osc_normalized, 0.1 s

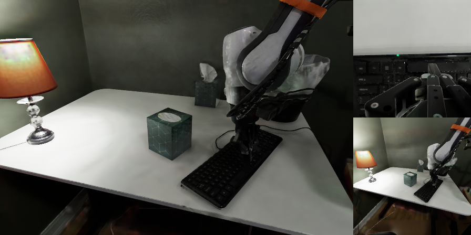R 385 -53 76, -20 4 -98, 26 96 -2, 0. Camera 317 500 451, 43 -79 -43, -88 -47 0

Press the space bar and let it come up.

[-0.002, 0.012, -0.009, -0.001, 0.002, 0.004, 1.00]
